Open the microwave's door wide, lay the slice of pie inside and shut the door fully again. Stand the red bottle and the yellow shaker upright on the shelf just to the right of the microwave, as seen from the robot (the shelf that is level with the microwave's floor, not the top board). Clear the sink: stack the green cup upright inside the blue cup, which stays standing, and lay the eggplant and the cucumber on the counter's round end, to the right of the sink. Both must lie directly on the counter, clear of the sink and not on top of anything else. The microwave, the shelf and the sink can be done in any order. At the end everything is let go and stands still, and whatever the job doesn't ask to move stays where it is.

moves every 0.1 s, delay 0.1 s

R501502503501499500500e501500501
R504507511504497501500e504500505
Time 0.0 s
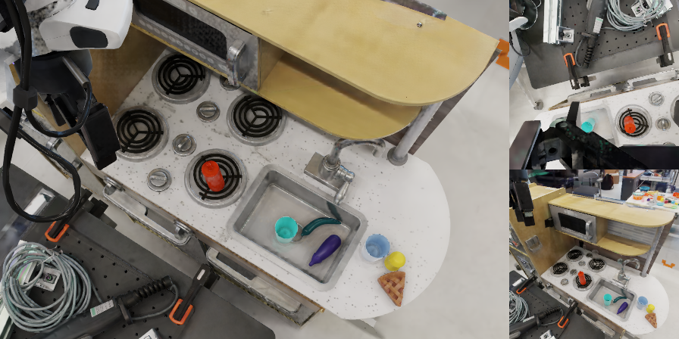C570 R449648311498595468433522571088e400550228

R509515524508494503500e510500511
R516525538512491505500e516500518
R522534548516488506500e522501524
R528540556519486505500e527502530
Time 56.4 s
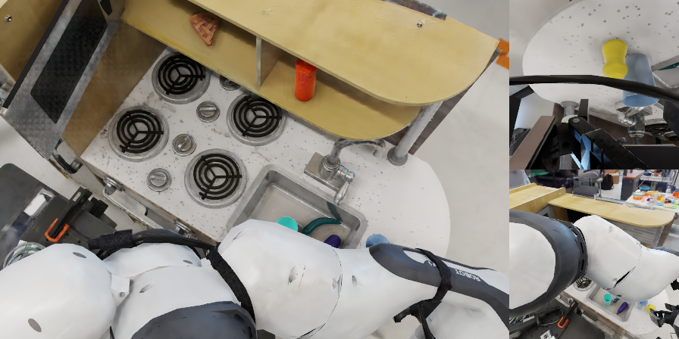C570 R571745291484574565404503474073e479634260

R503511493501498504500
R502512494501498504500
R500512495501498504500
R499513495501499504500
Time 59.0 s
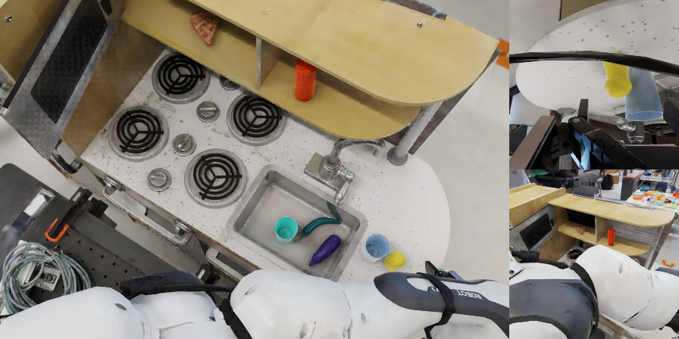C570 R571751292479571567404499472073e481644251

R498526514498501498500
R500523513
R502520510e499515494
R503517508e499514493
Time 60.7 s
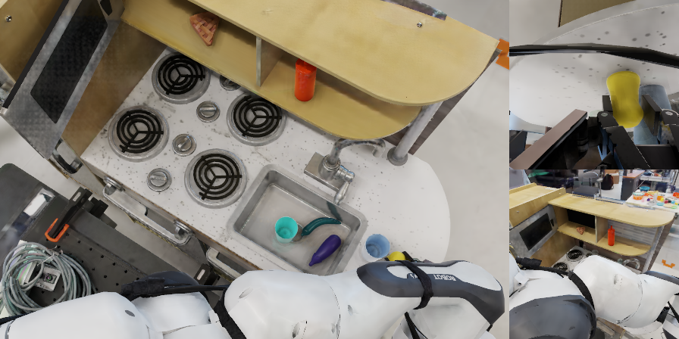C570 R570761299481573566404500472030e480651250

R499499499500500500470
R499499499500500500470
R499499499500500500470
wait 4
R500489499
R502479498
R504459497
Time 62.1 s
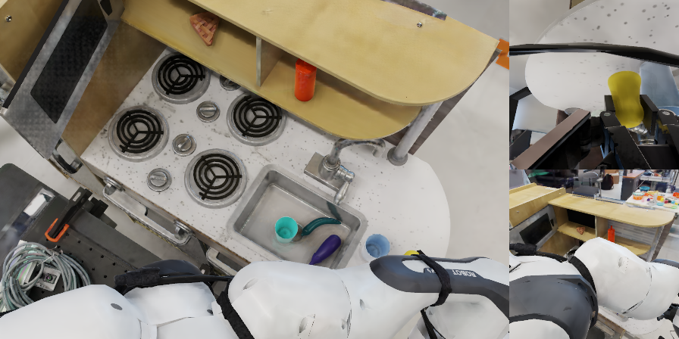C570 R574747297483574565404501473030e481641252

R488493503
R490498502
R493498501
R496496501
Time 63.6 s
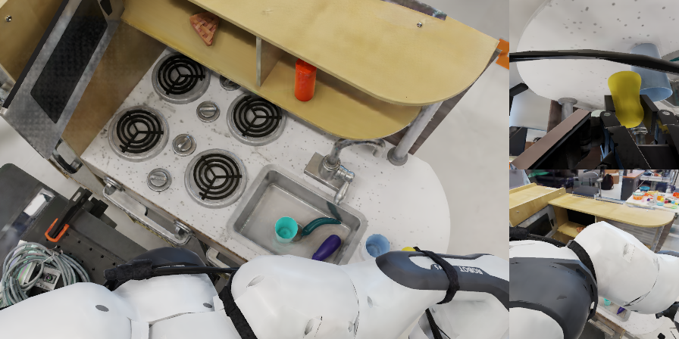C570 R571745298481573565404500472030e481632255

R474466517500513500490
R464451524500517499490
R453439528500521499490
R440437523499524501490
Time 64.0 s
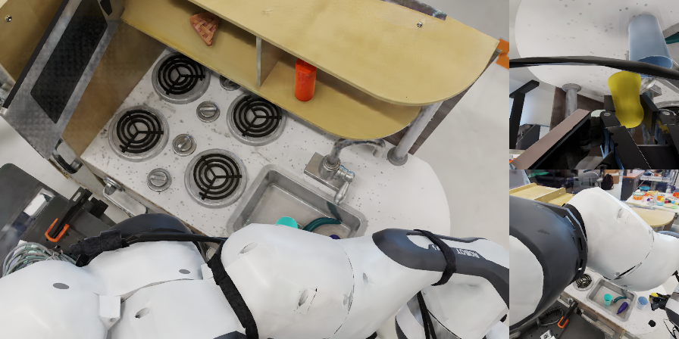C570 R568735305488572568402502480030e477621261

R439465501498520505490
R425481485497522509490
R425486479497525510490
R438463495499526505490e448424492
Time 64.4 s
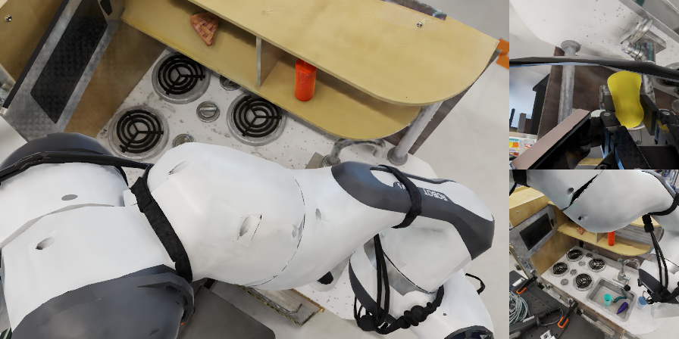C570 R552721313499573568400501499030e462594269

R448438513500526501490e440421486
R452423522501526500490
R468437514502520500490
R471440514502520500490
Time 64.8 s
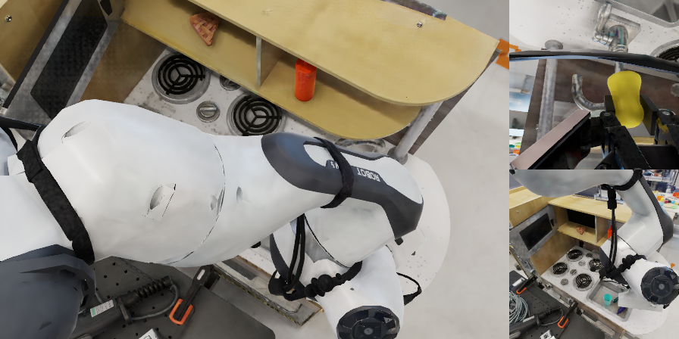C570 R536707320512574566402501518030e448576267

R475443514502522500490
R488454524502521500490
R497463535502518501490
R508474537502514501490
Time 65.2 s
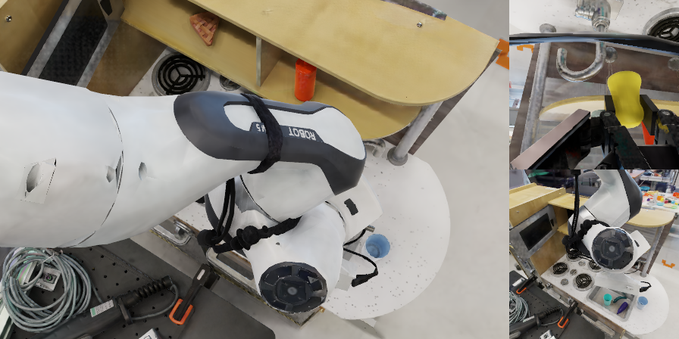C570 R527696326521574564405501530030e438567264

R522487538502512501490
R534496539502510500490
R541501537502509499490
R544507536501508499490
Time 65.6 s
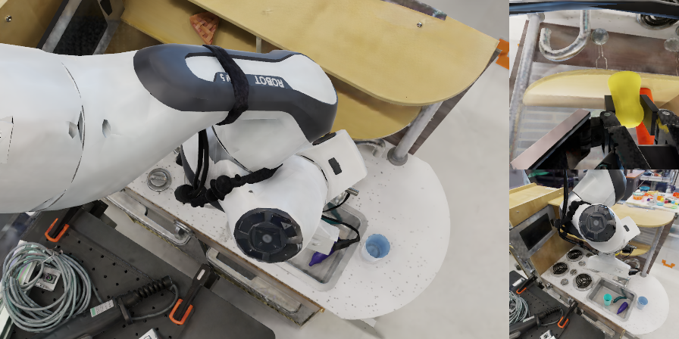C570 R525692338523574564406500534030e435567267

R543509534501508499490
R540508530500508499490
R537506527500507499490
R534504523500507499490
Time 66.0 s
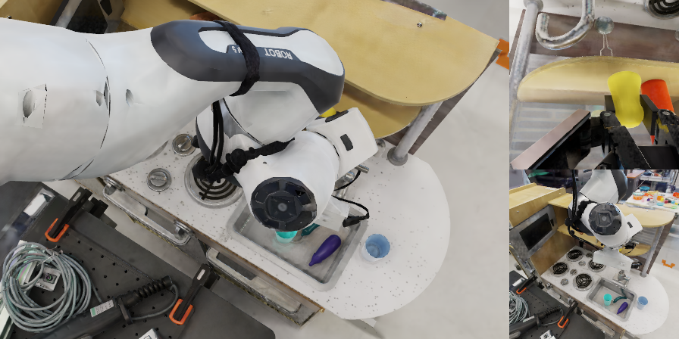C570 R530695347524574563406500535030e438572272

R532502520501507500490
R530503515500506500490
R528504512500506500490
R527504510500506499490
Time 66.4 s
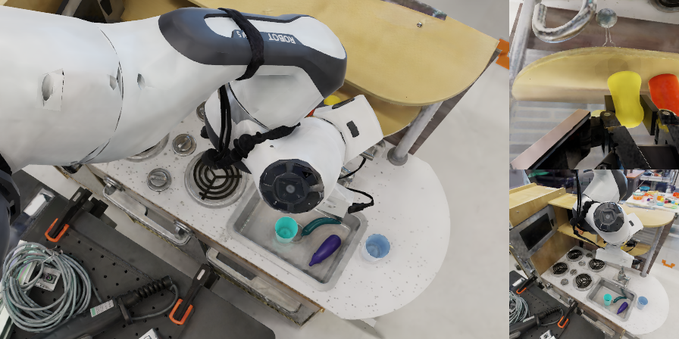C570 R532696351524574563407499536030e439575275

R525505508500506499490
R524505507501506499490
R523504506501506499490
R523503505501506499490
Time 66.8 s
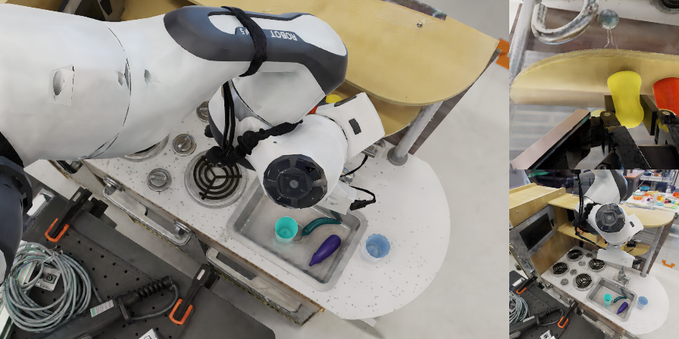C570 R533698352524574563407500536030e440577277

R523501505501506499490
R523499504502506499490
R522498504502506499490
R522498504502506499490
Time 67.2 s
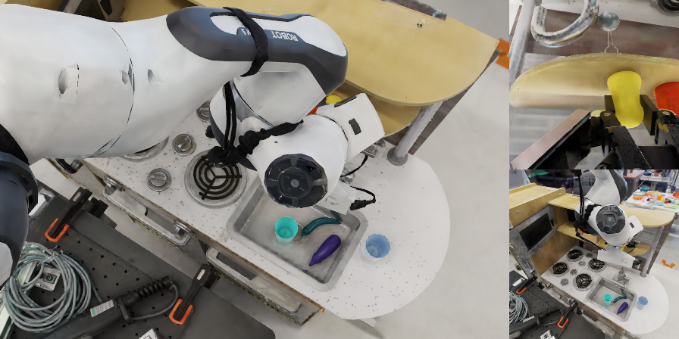C570 R533699352524574562407500535030e440578278

R522498504502506499490
R522498504502506499490
R520498503501505499522
R516498502501504500522
R510498501501503500522
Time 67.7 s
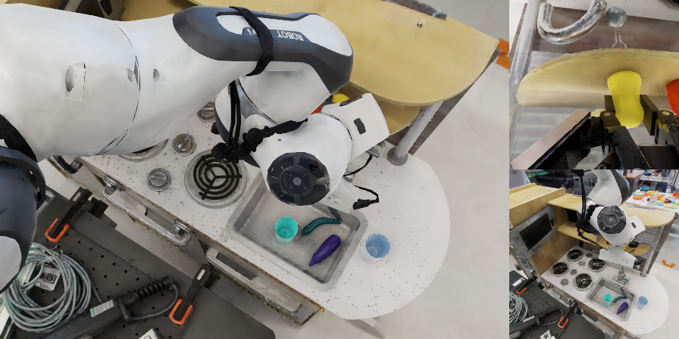C570 R537699353527574562408500539036e441579278

R505498501501501500515
R501498500500500500507
R498499500
R498499499
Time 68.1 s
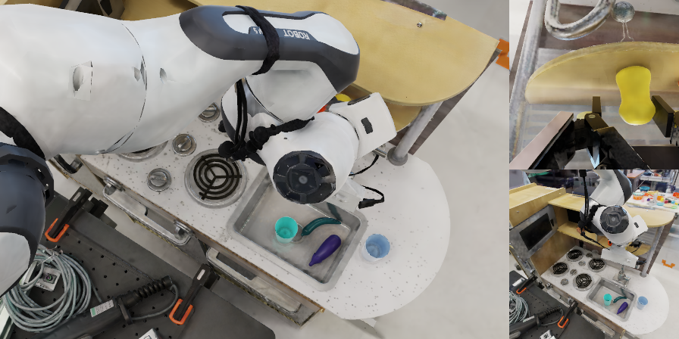C570 R539699353528573562409500541052e442581279

R497499499
R497499499
R497499499
R497499499
R497499499
R497499499
R497499499
R497499499
R497499499
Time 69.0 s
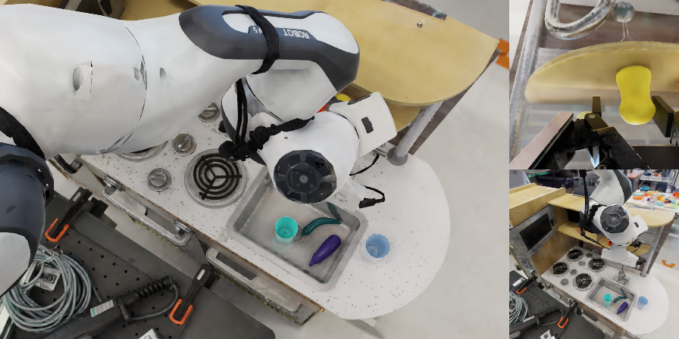C570 R539699353528573562409500540052e441580279

R497499499
R498499499
R498499500
R498498500
R499498500
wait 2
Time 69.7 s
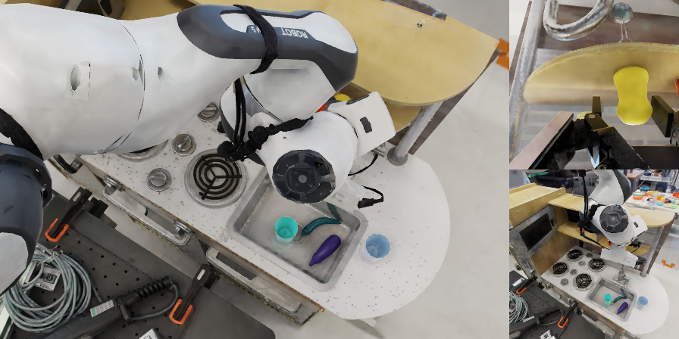C570 R538699353527573562408500540052e441580279

hold
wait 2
R493498489
R485496478
R480494466
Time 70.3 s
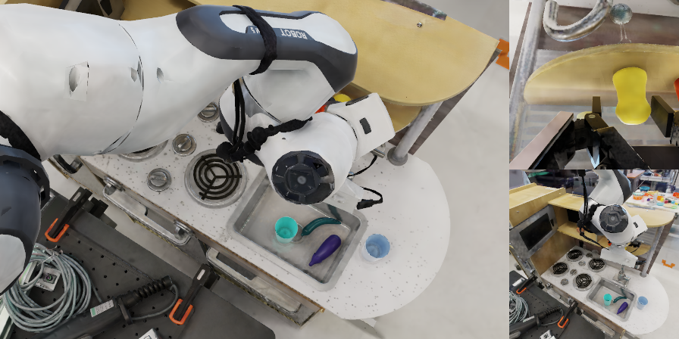C570 R537699351527574562409499541052e441578278

R477491459
R476488456
R481489467
R478487470503498498500
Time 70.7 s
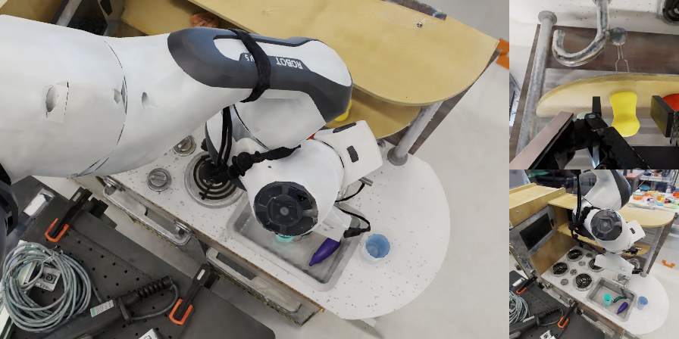C570 R532699340527575560409500542052e438573273

R475486472503496498500
R471485469502495498500
R478486477503496498500
R472482486502494498494
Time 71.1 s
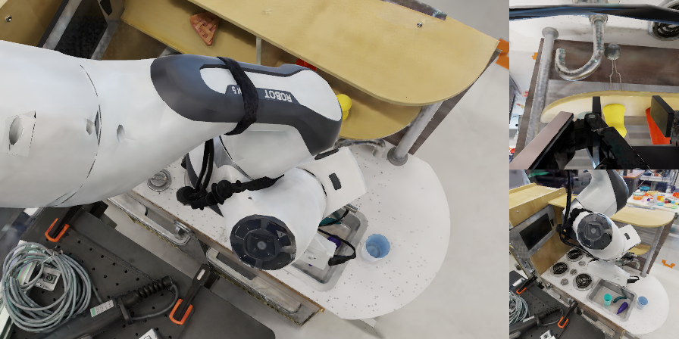C570 R525697328526577559409500541052e435566266

R466478494501491498494
R459476497500489498494
R468479499500491498500
R467478502499490497494
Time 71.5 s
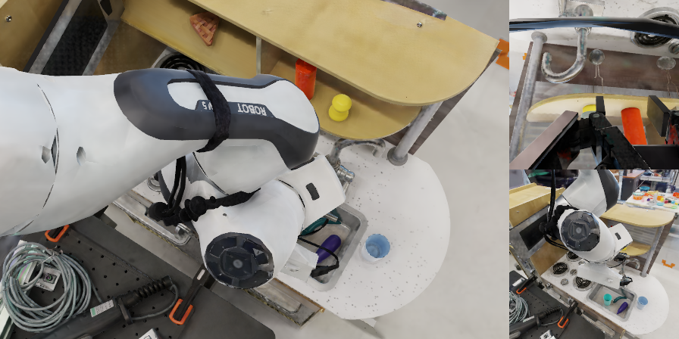C570 R514693326521577560406500534046e430561260

R466477504497490497494
R461476506496489497500
R470479507497492498500
R468478507497492498494
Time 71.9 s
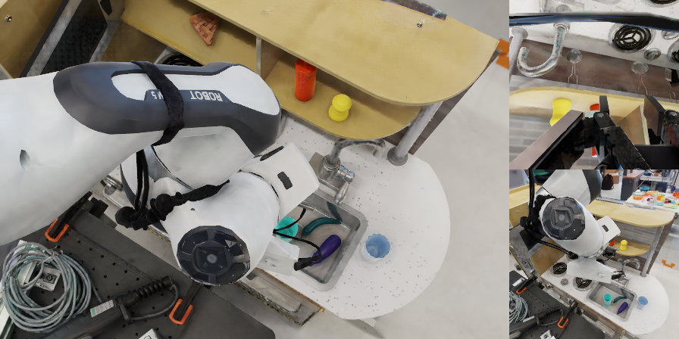C570 R503689327516579559403502523040e425557254

R467478507497491498494
R462476507496490498500
R471479506497493498500
R469478507498493498495
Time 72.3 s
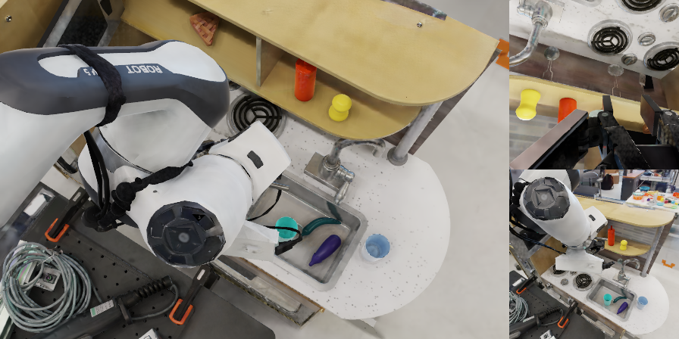C570 R494685329511581557401504514034e421554248

R467477507497492499495
R462476507496491499500
R471479506498494498500
R469478506498494498494
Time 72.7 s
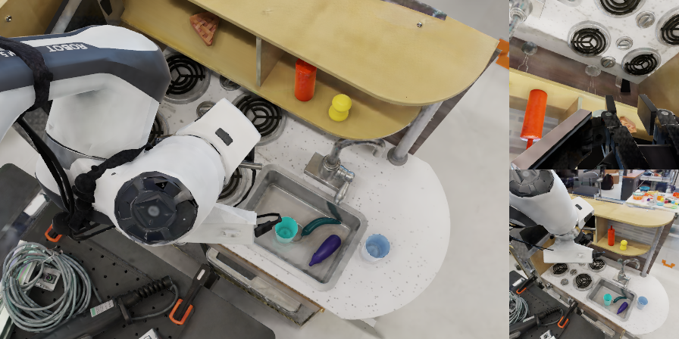C570 R483681330506584554400504504028e416552242

R467478506498493498494
R463476507497491498495
R472479506498494498500
R471478506498494499495
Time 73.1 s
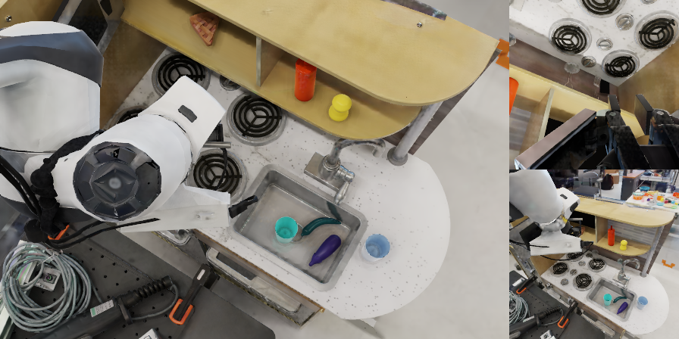C570 R470676332501586550400505493022e411550234

R469478506497493499495
R464477507497492499495
R472481506498494500500
R470480505498493501494
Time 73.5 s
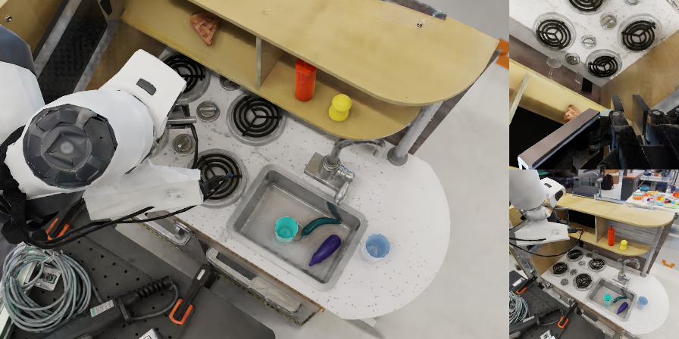C570 R460671334499588547401507484017e407550227

R468479504497492501494
R464477505496491501495
R473480504497494501500
R472480504497493501495
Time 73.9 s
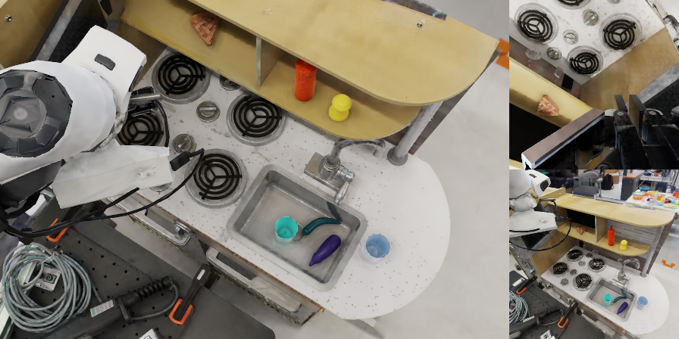C570 R449667336495590543403506475011e403550222

R469480504496492501495
R464478506495491501495
R473481506496494501500
R472480509496493501495
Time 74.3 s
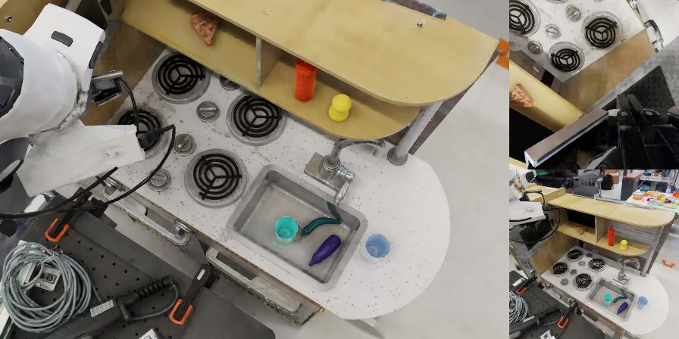C570 R438663336491592539406505466006e399550218

R470481511496493501500
R464480515495491501500
R473483514497494501500
R471485518497494501500
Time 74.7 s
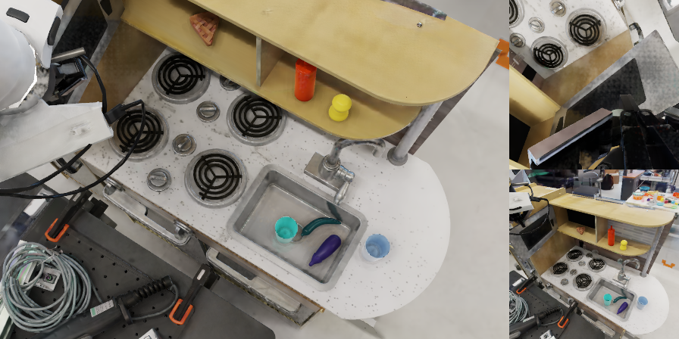C570 R428660338489593534409505458001e396551216

R467487521496493501500
R460488525495492502499
R468489523496494502499
R468495526496494502499
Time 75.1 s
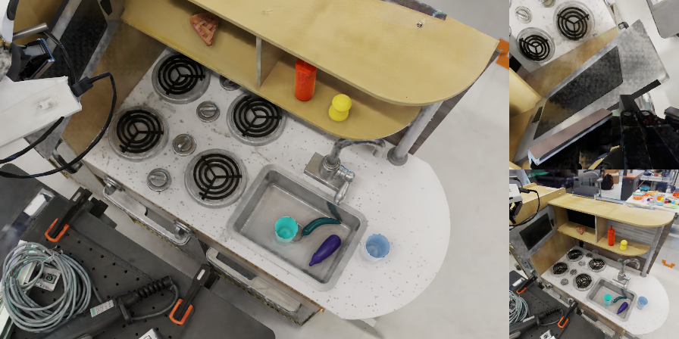C570 R419658340488594531412504452001e395551216

R467500529496493502499
R463503531495493503499
R470514528496494503499
R480521523496497503499
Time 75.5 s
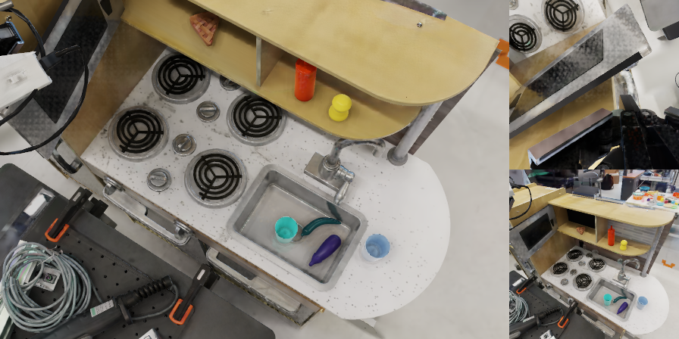C570 R408658345486595526416503445001e396550221

R490525519497498503499
R496518518
R498515518
R498512518
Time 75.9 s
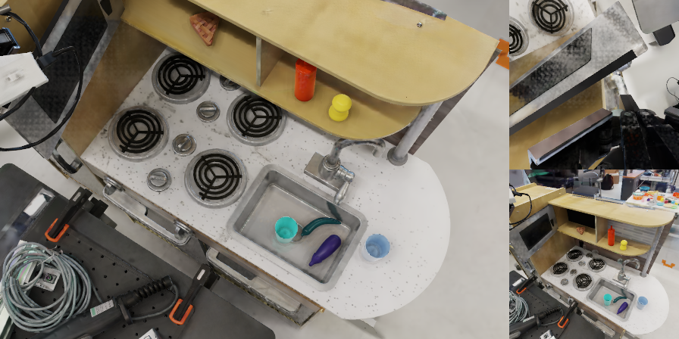C570 R406666345485596522417500444001e398550227

R498511518
R498510517
R498510516
R498510515
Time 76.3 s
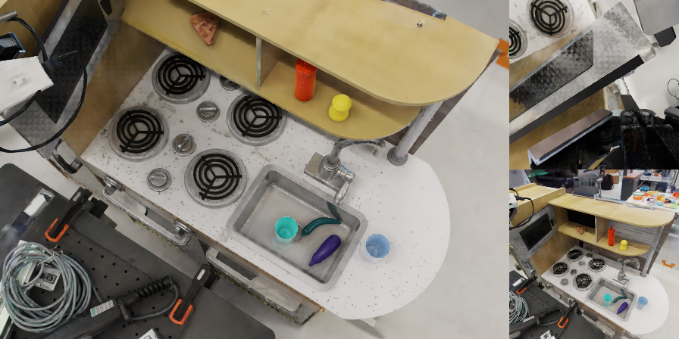C570 R406669346485596522417500444001e399550230

R498510514
R498509513503499502499
R498507513503499502499
R498504512502499502499
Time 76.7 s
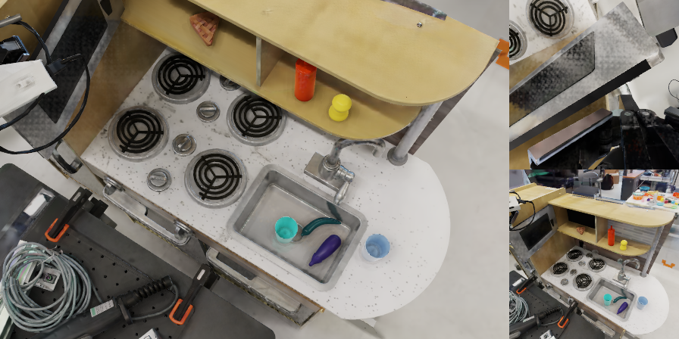C570 R406672347485596522417500444001e400550232

R497501512
R497500512502499502499
R498500512502499502499
R498500512502500502499
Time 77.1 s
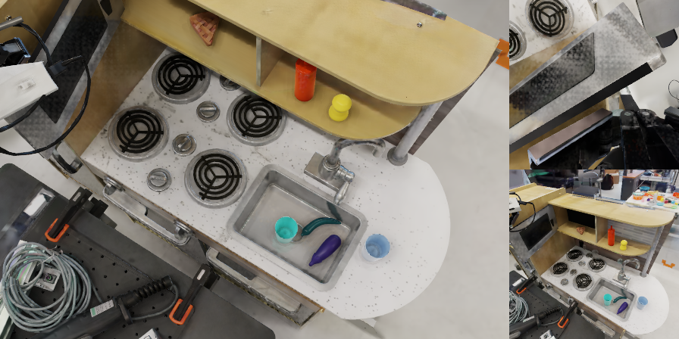C570 R406672347485596522417500444001e400550233

R498500512
R498499510
R499499507
R500499504
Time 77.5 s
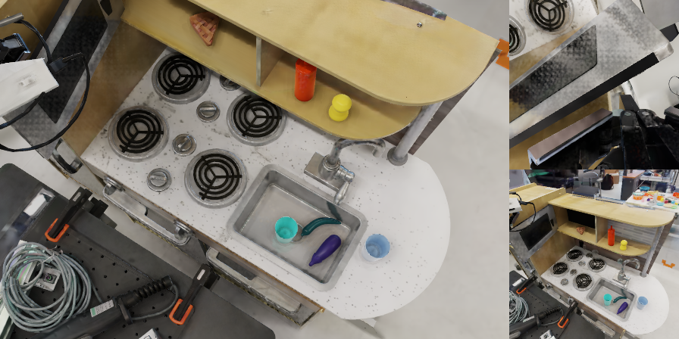C570 R405672349484596524417500444001e400550234

hold
hold
R502500499
R502500498
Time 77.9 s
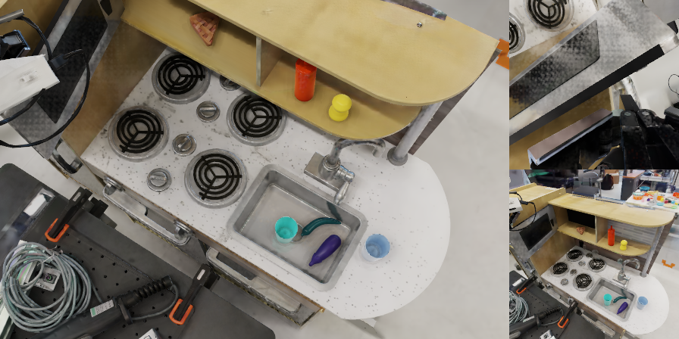C570 R405672350483596524417499444001e401550235

R502500498
R501500498
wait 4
R514500493501502500499
R527500487501504500499
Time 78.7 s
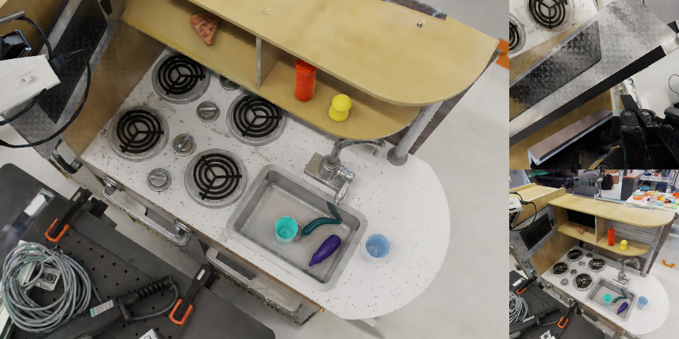C570 R406672350483596524417499444001e401550235

R540499483502508500499
R548498481503512501499
R549497480504514501499
R536497483503511500499
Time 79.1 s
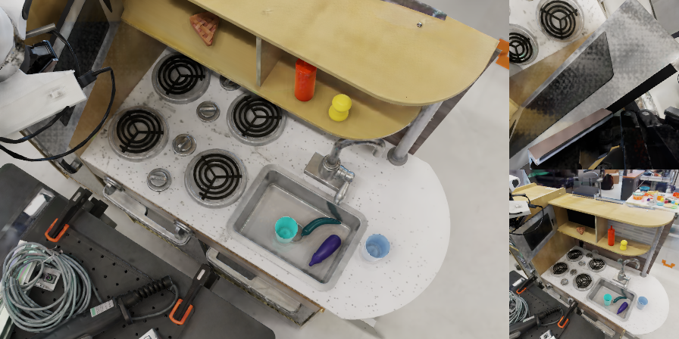C570 R419673347484595527412499453001e401550234

R536497486503512500499
R537496489504513500499
R543496490504515501499
R537497491503512501499
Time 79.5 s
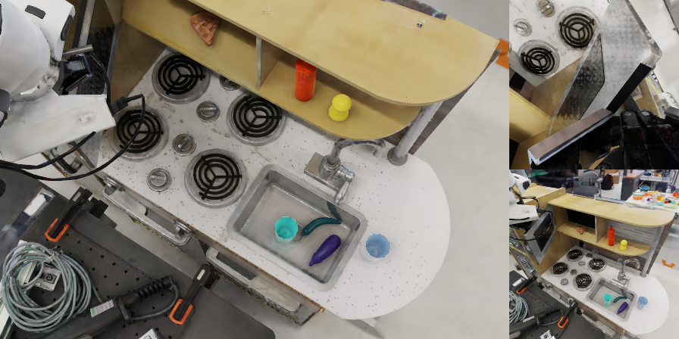C570 R430673344488594532406500465001e402550232

R538498494503513500499
R540498498504514500499
R544499500504515500499
R537501501503513501499
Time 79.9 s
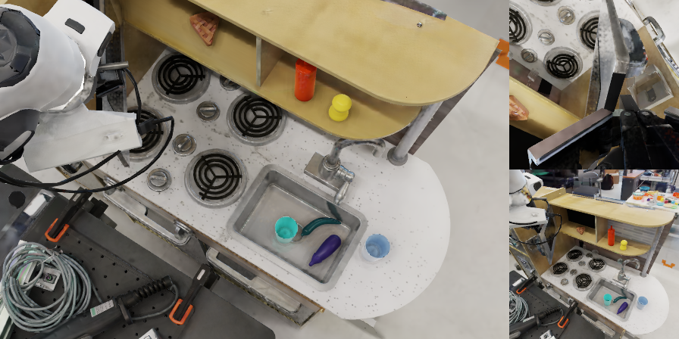C570 R442671343492593537402501478001e403550232

R538502506503514501499
R541502512503515501499
R546502517504517501499
R536502516503514501499
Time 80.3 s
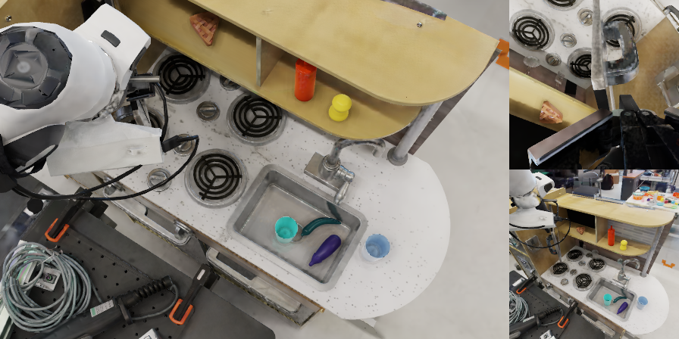C570 R452671343497591541401501489001e405550234

R537503520503515501499
R538503524503516502499
R543503528503518502499
R534503523502514502499
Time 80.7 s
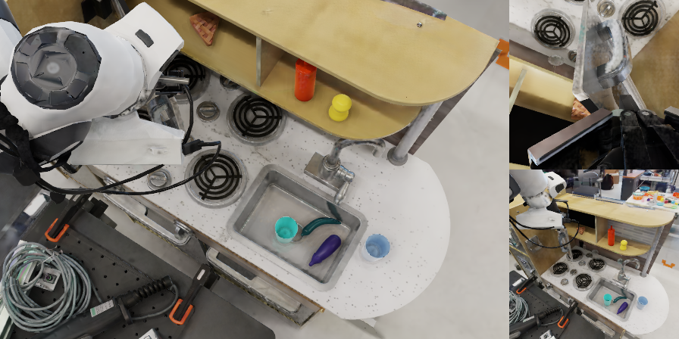C570 R464671348503590544400501505001e410551240

R535504527503515501499
R536504530503516500499
R538503533503517500499
R537504535503516500499
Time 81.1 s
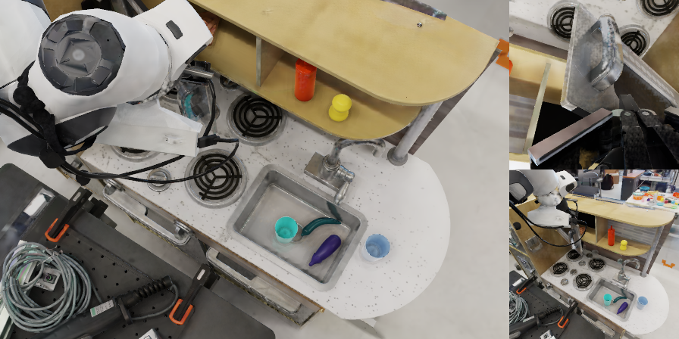C570 R474671355510588547402501519001e414553247

R537504537503516500499
R531505534502514500499
R525505532502512500499
R518505527501509500499
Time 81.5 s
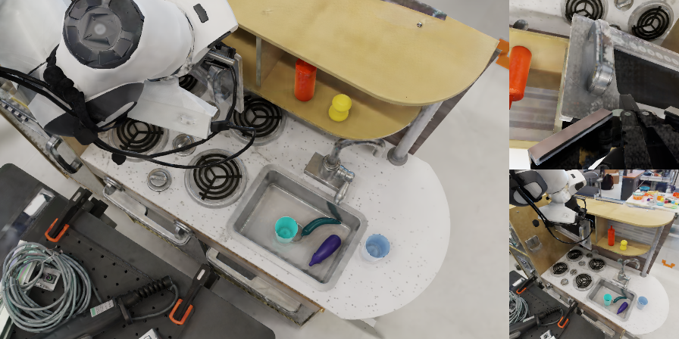C570 R482671362515587547405500531001e418555253

R514504523501508499499
R511504519501506499499
R509503516501505499499
R507503513500504500499
